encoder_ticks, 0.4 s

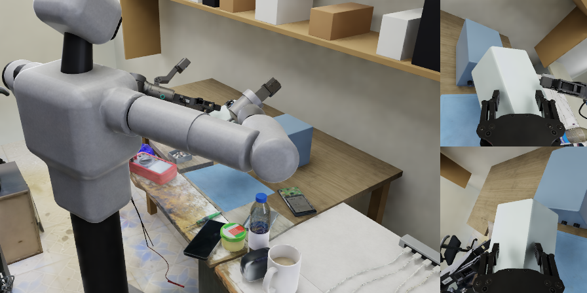R joints 43 91 -51 -132 135 11 -19, 431 -182 268, 72 52 -47, 11 -75 -65, 59. L joints -31 28 47 -121 -92 26 37, 431 -98 262, 59 -75 -30, -52 -64 57, 61. Camera -657 -843 831, 74 49 -47, 56 -83 1
2533,3083,1463,550,3583,2171,1837,59,1691,2369,2582,672,1002,2340,2468,61

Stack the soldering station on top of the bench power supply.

2575,3058,1502,550,3613,2193,1809,54,1652,2320,2547,683,964,2372,2483,56
